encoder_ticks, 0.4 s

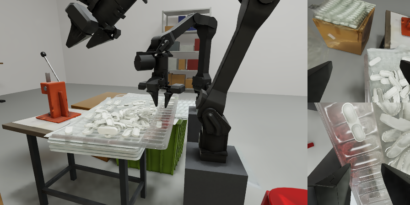R joints 43 89 56 -58 1 -30, 183 -44 143, -1 -3 -100, 96 -29 0, 38. L joints 1 71 75 -45 0 -1, 356 214 368, 75 1 -66, 3 -100 2, 86. Camera 67 661 339, 20 -95 -25, -98 -20 0
2537,3058,2685,1383,2061,1708,38,2055,2858,2897,1539,2050,2035,86

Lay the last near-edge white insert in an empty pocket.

2607,3140,2769,1387,2045,1582,38,2055,2858,2897,1539,2050,2035,86
